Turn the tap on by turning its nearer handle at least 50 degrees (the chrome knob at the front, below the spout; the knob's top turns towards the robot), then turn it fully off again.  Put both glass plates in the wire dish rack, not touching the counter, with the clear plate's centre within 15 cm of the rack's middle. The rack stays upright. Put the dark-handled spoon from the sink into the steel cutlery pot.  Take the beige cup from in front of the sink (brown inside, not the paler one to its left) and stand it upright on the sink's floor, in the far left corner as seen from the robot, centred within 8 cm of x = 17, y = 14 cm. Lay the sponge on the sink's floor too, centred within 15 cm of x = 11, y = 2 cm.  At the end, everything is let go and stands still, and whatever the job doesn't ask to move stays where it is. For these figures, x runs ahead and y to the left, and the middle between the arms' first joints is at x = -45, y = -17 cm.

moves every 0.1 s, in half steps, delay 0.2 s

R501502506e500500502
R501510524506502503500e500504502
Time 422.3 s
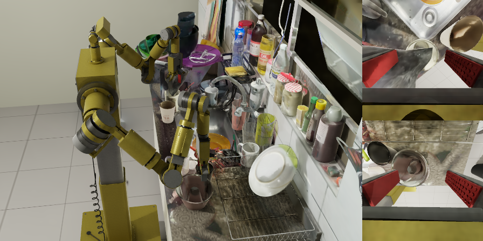C534 R518773553501600502510502401084e486745520 L491786765500600497439497421084e450758784

R502516547513502506500e499508506
R502522571519502508500e499510510
R501526591523506511500e500512514
R501526611528508516500e500514520
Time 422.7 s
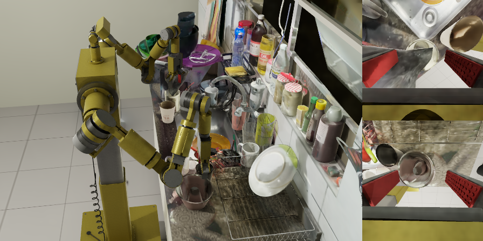C534 R519774560500600509509509401084e487745521 L491786765500600497439497421084e450758784

R500522629532510518500e501514522
R499518641536514520500e499516524
R498512653539516525500e499518526
R499504659541520529500e498518530
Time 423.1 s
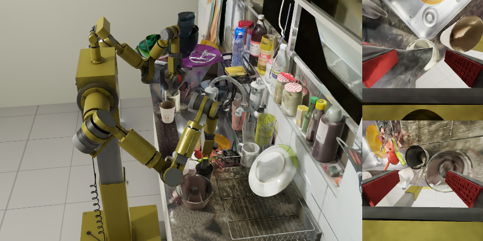C534 R520778586490594532500532405084e487748526 L491786765500600497439497421084e450758784

R505496662540524533500e498518532
R509488662542526535500e498518534
R517480655542530539500e496520534
R529476645539534543500e496518534
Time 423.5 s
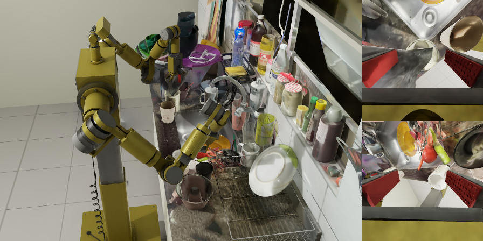C534 R521776621479575563476558422084e487751532 L491786765500600497439497421084e450758784

R542474636535536543500e496518534
R553478625535538545500e494516535
R563484610533538546500e492518535
R576494592529540546500e494516535
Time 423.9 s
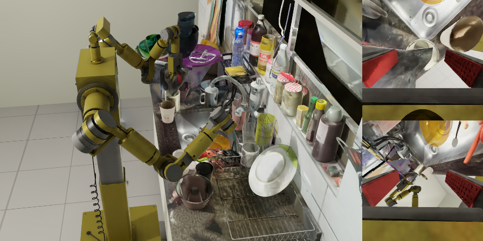C534 R530769653481545587439564453084e486755540 L491786765500600497439497421084e450758784

R581504578525540545500e492514533
R585516561521538545500e492512531
R585528547519538543500e492512529
R581540534516536538500e491514525
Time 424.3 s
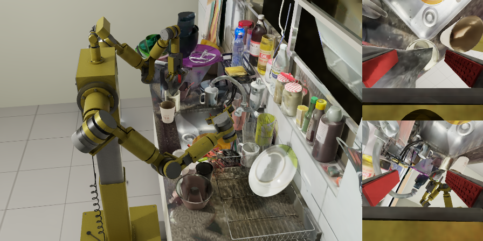C534 R548767672498520598411545489084e485758547 L491786765500600497439497421084e450758784

R572546523512532534500e491512523
R563546514510530531500e492510519
R552548506509526527500e492510515
R540546503506520521500e494506513
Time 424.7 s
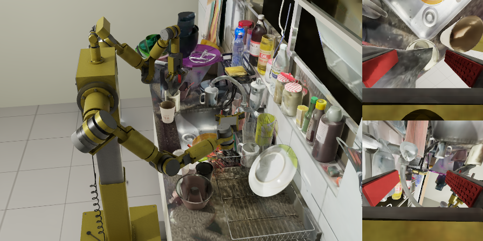C534 R565773679520511597403518518084e484759553 L491786765500600497439497421084e450758784

R526536501502514516500e497504510
R514524500501508510500e497504506
R504512498e498504502
R500508498
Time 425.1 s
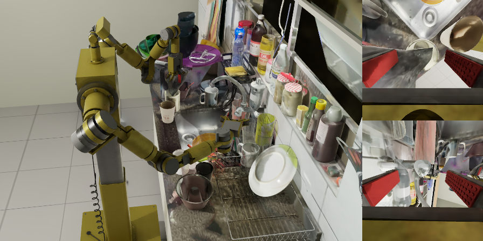C534 R573780680531510594405503531084e483760556 L491786765500600497439497421084e450758784

R498508498
R498508498
R498508498
R498506498
R498506498
hold
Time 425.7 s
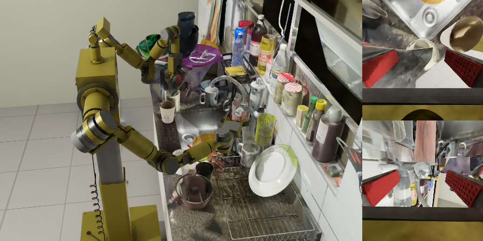C534 R573781680532510594405502532084e482760556 L491786765500600497439497421084e450758784

hold
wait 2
R506504515e506490515
R515510546498504504500e517468542
R518512567493506505500e523452561
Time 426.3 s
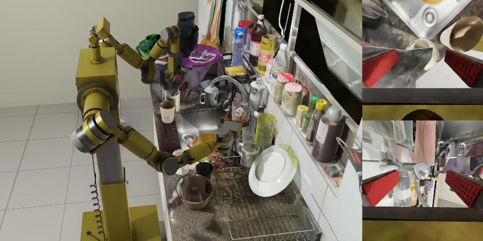C534 R573782680532511594405502532084e483760557 L491786765500600497439497421084e450758784

R512508554494504503500e516458550
R503504523e508480521
R499498506
hold
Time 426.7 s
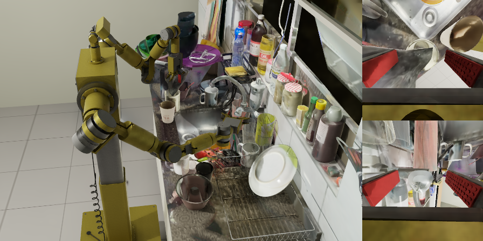C534 R576784691535515593406500535084e486753566 L491786765500600497439497421084e450758784

hold
hold
R500500500500500500460
R500500500500500500460
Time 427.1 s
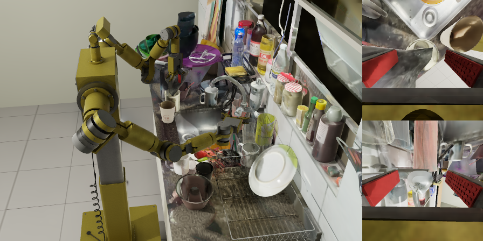C534 R576785691535515593406500535084e486752566 L491786765500600497439497421084e450758784

R500500500500500500460
R500500500500500500479
R500500500500500500495
R500500500500500500495
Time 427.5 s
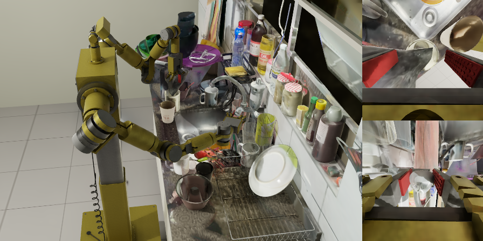C534 R577785691535515592407500536040e486752566 L491786765500600497439497421084e450758784

R500500502500500500494
R500500500492496481504
R498500500485492460500
R498500500483492456500
R500500500483494456500
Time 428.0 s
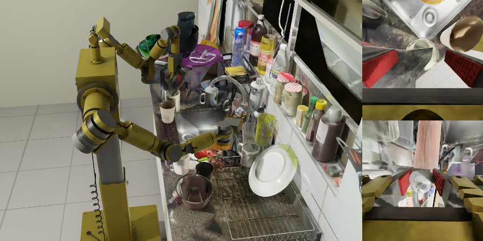C534 R577785690535516592406512533040e486753566 L491786765500600497439497421084e450758784

R500500502483492456500
R500500502485492458500
R500498502485494458500
R500498502483492456500
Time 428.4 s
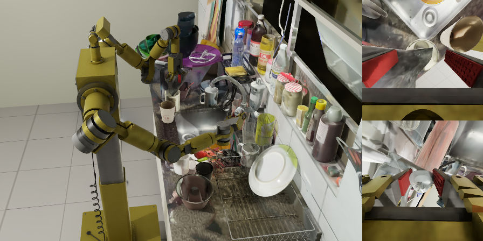C534 R577784690535515592415547525040e485754567 L491786765500600497439497421084e450758784

R498500502483492456500e504496498
R498500502485492456500e502498496
R498502500483492456500
R500498502483494458500
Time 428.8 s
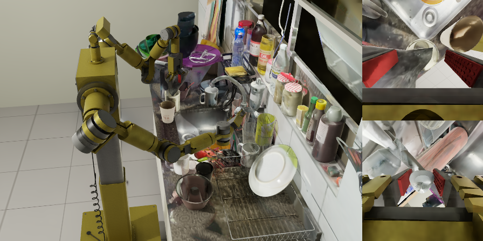C534 R578784690536515592435575513041e484754567 L491786765500600497439497421084e450758784

R498502502491496477490
R498502502498498496490
hold
hold
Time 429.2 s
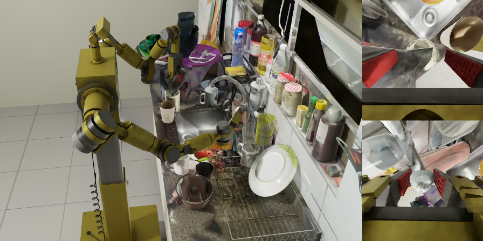C534 R578784690536515592454589504042e484755568 L491786765500600497439497421084e450758784

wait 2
R498502500508504521490
R498502500517508544490
R498502502518508551490
R500502502518508551504
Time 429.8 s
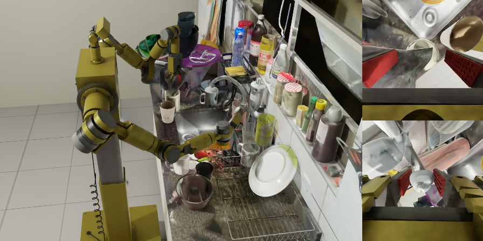C534 R577784690536515592444582508042e484754567 L491786765500600497439497421084e450758784

R500500500518508549500
R498500502518508549500
R498502500518508551500
R500500500520508551500e513482494
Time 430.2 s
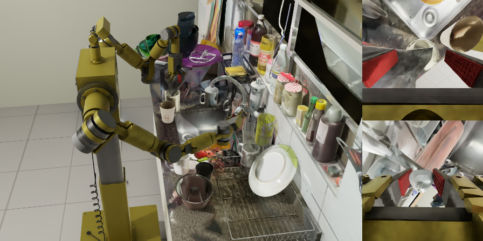C534 R577784690536515592418553523040e486753566 L491786765500600497439497421084e450758784

R500500500520508549500
R500500500520508553500
R500502500518508551500
R500500500518508551500
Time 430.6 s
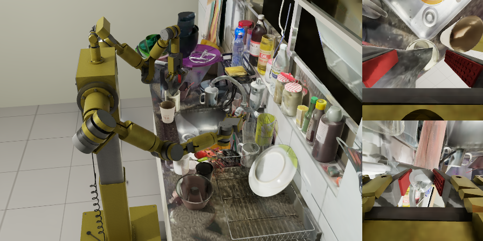C534 R577784691535515592407513533041e488750565 L491786765500600497439497421084e450758784

R500500500509504527500
R500500500503502508500
hold
hold
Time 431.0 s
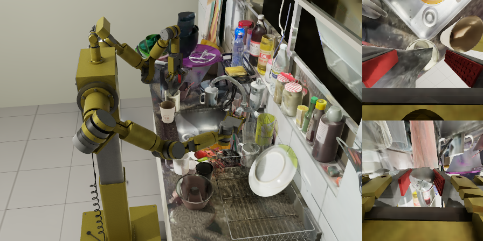C534 R577784691535515592408486537041e489748565 L491786765500600497439497421084e450758784

R500502502502500504517 L500500500500500500460
R500502500502500504517 L500500500500500500460
R500500500500500500514 L500500500500500500460
L500500500500500500460
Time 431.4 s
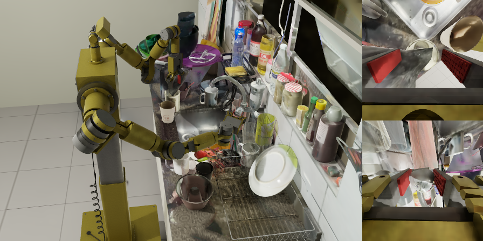C534 R577784691535515593409483537048e489748565 L491786765500600497439497421065e450758784

L500500500500500500464
L500500500500500500477
L500500500500500500495
hold
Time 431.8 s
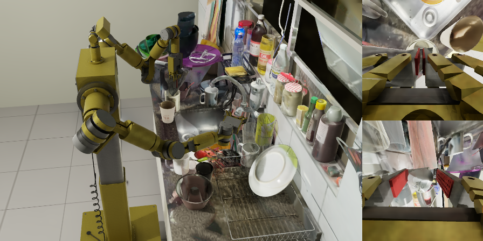C534 R576784691535515593409483537055e489748565 L491786765500600497439497421002e450758784

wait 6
R495498495e499506492
R482496482498492498500e495520471
R469502460495486495500e487534454
R467504444493488495500e483542438
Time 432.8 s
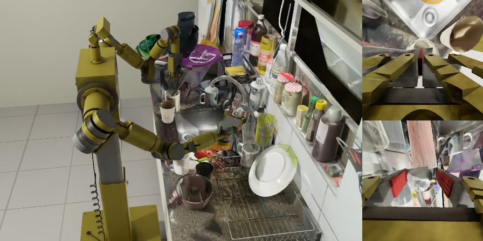C534 R575784690533515593408484536055e488750563 L491786765500600497439497421000e450758784

R466510435489488495500e480542433
R500500500500500500500
R500500500500500500500
R469498490498492504500
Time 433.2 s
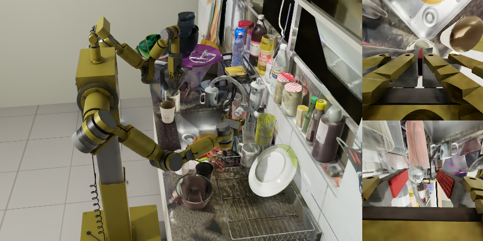C534 R573784682529518594406487531057e486755555 L491786765500600497439497421000e450758784

R494504483
hold
hold
hold
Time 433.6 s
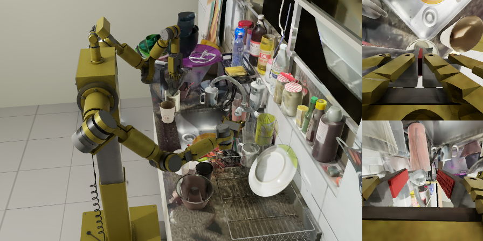C534 R571785681527519594405487529057e486756555 L491786765500600497439497421000e450758784

hold
R500500500500500500522
R500500500500500500522
R500500500500500500517
R500500500500500500505
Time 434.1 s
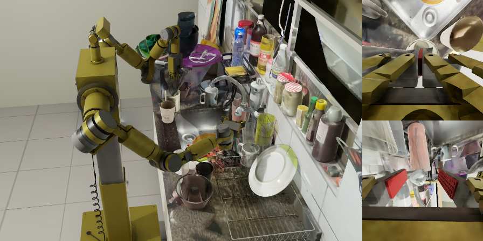C534 R570785681527519594405487529068e486756555 L491786765500600497439497421000e450758784

hold
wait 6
R500500502500500498500e500500500
R505500505499500492500e501496506
R511498509498500486500e502494514
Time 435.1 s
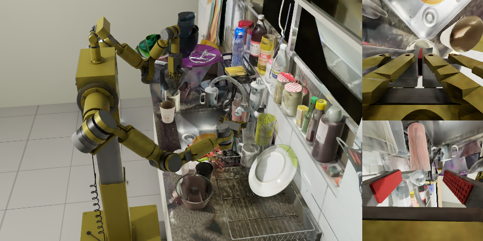C534 R570785681527519594405488529078e486756555 L491786765500600497439497421000e450758784

R514496516496500479500e504490521
R516496520497500477500e503488523
R517496522495500475500e503488527
R515498522493502473500e503488527
